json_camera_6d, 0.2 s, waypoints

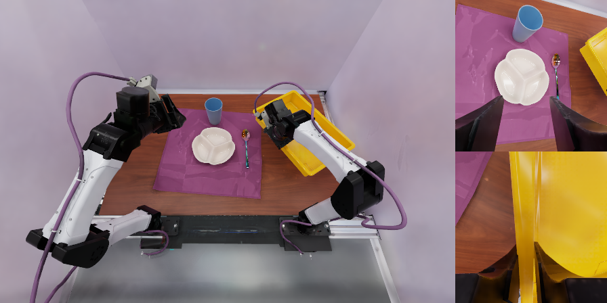R 224 -34 811, 10 7 99, 81 -59 -4, 12. L -174 -109 642, 23 -47 85, 93 -15 -34, 51. Camera 853, 0 -48 -88
{"right": {"position": [0.224, -0.034, 0.811], "rotation": [-0.582, -0.806, 0.112, 0.808, -0.589, -0.038], "gripper": 0.012}, "left": {"position": [-0.174, -0.109, 0.642], "rotation": [-0.289, -0.868, -0.403, 0.928, -0.152, -0.339], "gripper": 0.051}}

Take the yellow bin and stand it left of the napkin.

{"right": {"position": [0.189, -0.043, 0.772], "rotation": [-0.730, -0.683, 0.001, 0.683, -0.730, 0.005], "gripper": 0.000}, "left": {"position": [-0.162, -0.100, 0.648], "rotation": [-0.231, -0.931, -0.283, 0.936, -0.133, -0.327], "gripper": 0.050}}
